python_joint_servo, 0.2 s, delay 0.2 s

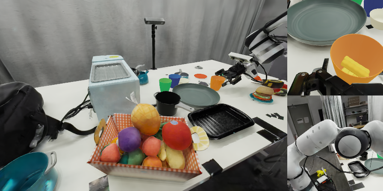R joints -35 66 -7 -70 67 100 43, 642 -261 48, 40 77 -50, 88 -47 0, 87. Camera 409 515 378, 67 -53 -52, -63 -77 -3
arm.servo_j([-0.616, 1.148, -0.120, -1.228, 1.171, 1.752, 0.746])
arm.gripper.move(0.087)

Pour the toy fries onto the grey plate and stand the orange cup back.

arm.servo_j([-0.614, 1.146, -0.121, -1.233, 1.174, 1.752, 0.745])
arm.gripper.move(0.084)
